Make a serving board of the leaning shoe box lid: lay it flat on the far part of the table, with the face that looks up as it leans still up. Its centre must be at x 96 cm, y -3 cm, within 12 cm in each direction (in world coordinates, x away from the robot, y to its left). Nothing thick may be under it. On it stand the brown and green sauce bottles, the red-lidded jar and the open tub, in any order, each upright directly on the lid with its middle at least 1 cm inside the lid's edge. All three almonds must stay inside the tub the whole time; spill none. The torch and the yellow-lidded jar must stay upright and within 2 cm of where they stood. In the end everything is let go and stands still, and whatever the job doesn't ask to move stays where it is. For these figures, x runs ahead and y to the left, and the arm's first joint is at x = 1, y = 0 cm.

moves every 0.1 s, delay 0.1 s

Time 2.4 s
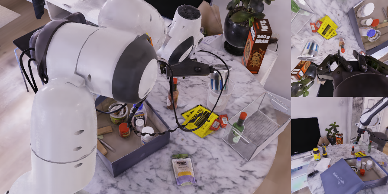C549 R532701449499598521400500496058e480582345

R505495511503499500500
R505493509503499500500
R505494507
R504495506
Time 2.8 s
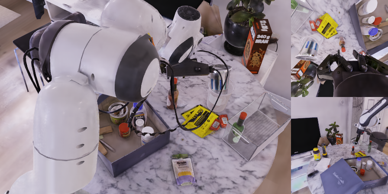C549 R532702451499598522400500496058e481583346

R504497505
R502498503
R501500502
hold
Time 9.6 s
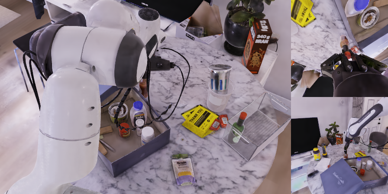C549 R501717472496597522400497495026e475594361

R508514517502500497490
R506508516502500497490
R505505516503500497490
R505506514502500498490
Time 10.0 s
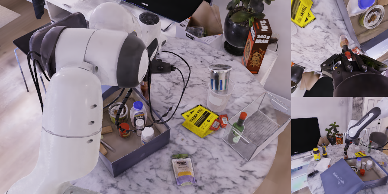C549 R502721473497598522400498495026e476597363

R505507513502500498490
R504507512
R503506509
R501504506
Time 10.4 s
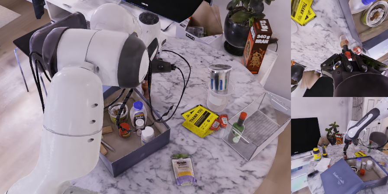C549 R503722475498597523400499495026e476598364

R500501503
hold
R500499498
R500499497
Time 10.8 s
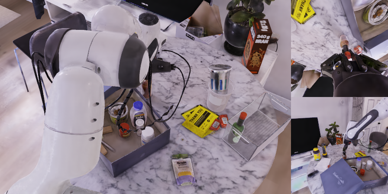C549 R504723477499597524400500495026e476599365

R500499497
R500499497
R500499497
R500499497
R499499497
R499499497
R499499497500500500525
R499499497500500500525
R499499497500500500525
R499499497500500500516
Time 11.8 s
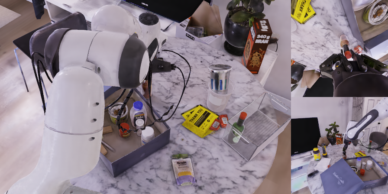C549 R504722477499597524400500495039e476599365

R499501497500500500506
R499502497
R499502497
hold
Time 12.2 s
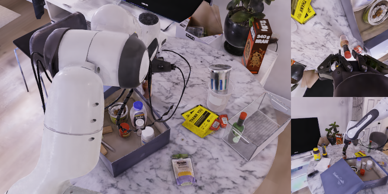C549 R504722477499597524400500495050e476599365

hold
hold
hold
hold
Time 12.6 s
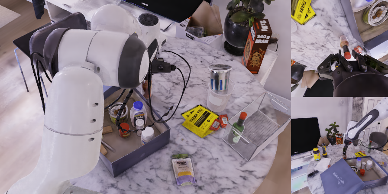C549 R504722476499597524400500496050e476599364

R500493499
R500487498
R500468492
R500452487
R494445475499502505500
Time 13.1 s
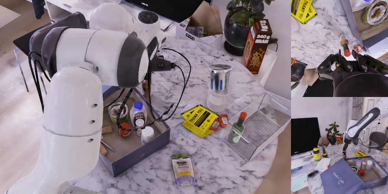C549 R504718477499597526400501495050e476596362

R489445464498504509500
R476459448499508518500
R463474437501511526500
R452486425503513533500
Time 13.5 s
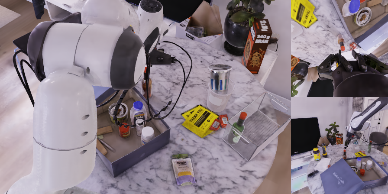C549 R500703469492596527400491502050e474586352

R447491417504514537500
R444491414504515538506
R442489414505515539506
R441491419507516539506
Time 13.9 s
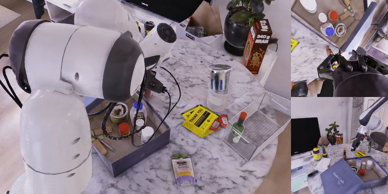C549 R485702447462586534413455518054e473577338

R440494425508517540500
R445508443508516537500
R450520460509516535500
R462532484508513528500
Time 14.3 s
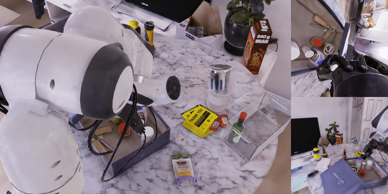C549 R468705423440565547441424529057e471572328

R472541503508511524500
R484537517507508517500
R493531524507506513500
R501517527507504508500
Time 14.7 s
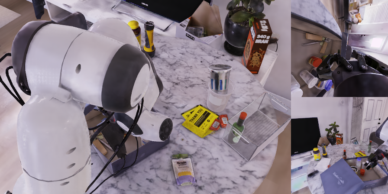C549 R457717416433550555462413532057e477576335

R505506528507503505500
R507498527506502503500
R507494525506502502500
R506493523506502502500
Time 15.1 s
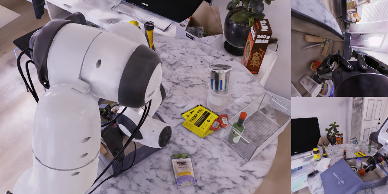C549 R456721417432547556466412532057e481580341

R505493521506502502500
R505496517505501502500
R503499511503501502500
R502501506
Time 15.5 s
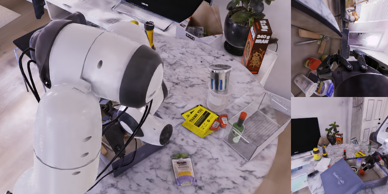C549 R457719422432544558467410529057e482581342

R501502502
hold
hold
R499498499
